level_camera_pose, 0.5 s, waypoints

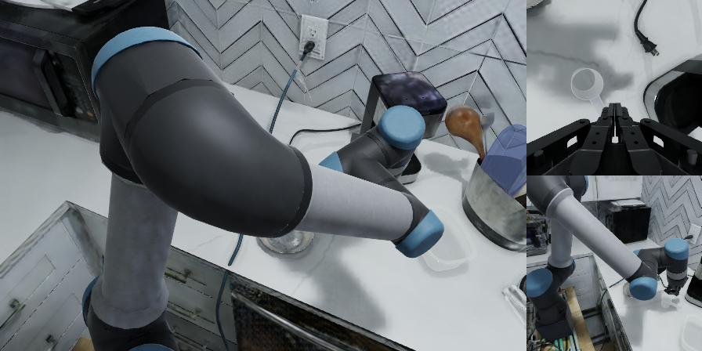R 260 726 628, 9 94 34, 24 -35 91, 1. Camera 838, 0 74 68, 100 0 0
R565682407509594534524465591001

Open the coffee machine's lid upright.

R573673410517574565519433571000
